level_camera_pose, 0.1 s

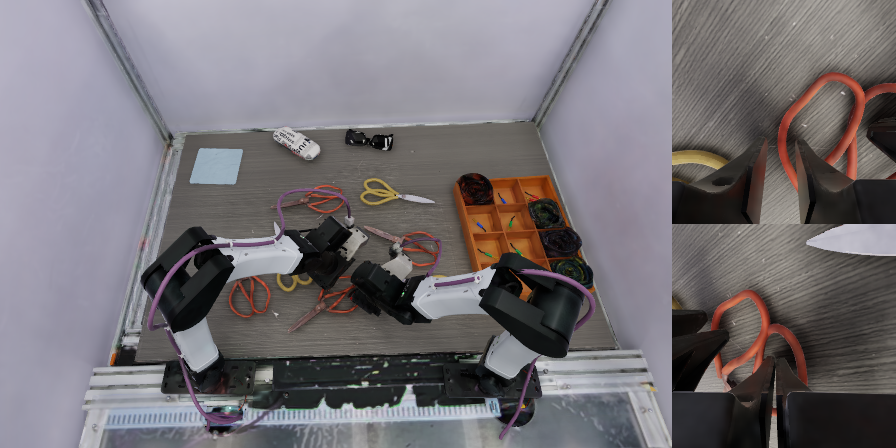R 15 939 364, -31 77 55, 73 57 -37, 0. L -44 938 406, 30 91 28, 68 0 -73, 23. Camera 955, -3 86 51, 100 3 0
R504735341469577555573557463000 L489734351530591528568500427023

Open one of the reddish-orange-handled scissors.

R505736340470578555574555462001 L488734351528592527569500428000
